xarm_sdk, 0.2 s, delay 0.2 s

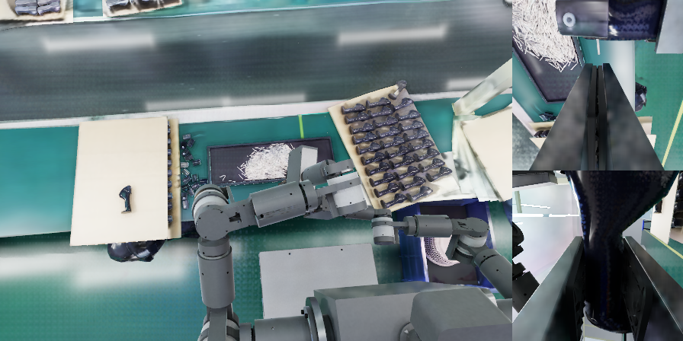R 323 186 191, 14 97 19, 2 19 -98, 17. L 370 197 236, 11 28 -95, -98 17 -7, 0. Camera 168 293 1139, 27 -2 -96, -8 -100 0
right.set_servo_cartesian([323.0, 185.6, 191.0, -79.3, 0.6, -8.0])
right.set_gripper_position(165)
left.set_servo_cartesian([370.0, 197.2, 235.6, -175.9, 16.9, -98.8])
left.set_gripper_position(0)

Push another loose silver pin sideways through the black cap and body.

right.set_servo_cartesian([321.2, 186.2, 194.8, -78.9, 1.0, -7.8])
right.set_gripper_position(0)
left.set_servo_cartesian([374.7, 205.5, 224.4, -175.6, 20.5, -98.7])
